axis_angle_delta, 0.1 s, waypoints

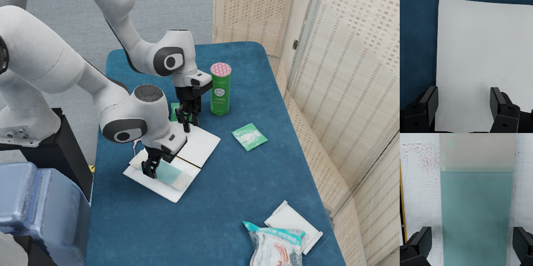R 431 31 29, 0 0 -100, -59 -81 0, 76. L 541 196 32, 7 -42 -90, -56 -77 31, 50. Camera 506 -583 932, 5 63 -77, 100 -9 0

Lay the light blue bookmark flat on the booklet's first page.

right position: -0.2 -0.1 3.3; rotation: -0.40 0.91 0.06 0.4; gripper: 7.6
left position: -0.1 0.0 0.0; rotation: -0.59 0.81 0.00 0.9
